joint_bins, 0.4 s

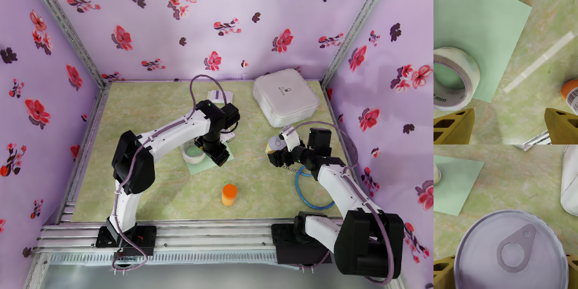R joints -6 64 31 -15 -31 -29, 297 -246 112, 61 46 -64, 60 -80 0, 73. L joints -48 119 107 -78 1 -2, 265 5 114, -2 0 -100, -72 -70 1, 66. Camera -106 -6 843, 50 -1 -87, -1 -100 0

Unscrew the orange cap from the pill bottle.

163 150 137 145 132 132 90 105 126 135 118 128 105 202
